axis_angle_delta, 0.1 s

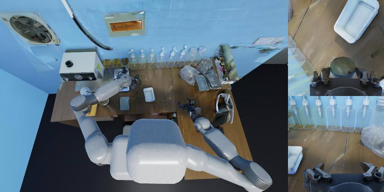R 416 -340 213, 79 21 -58, 25 -97 0, 89. L 606 60 159, 38 -33 -87, -63 60 -50, 64. Camera 44 -6 1276, 35 1 -94, 1 -100 0

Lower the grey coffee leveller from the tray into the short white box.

left position: -2.1 -4.1 -1.0; rotation: 0.76 -0.31 -0.56 18.7; gripper: 2.2
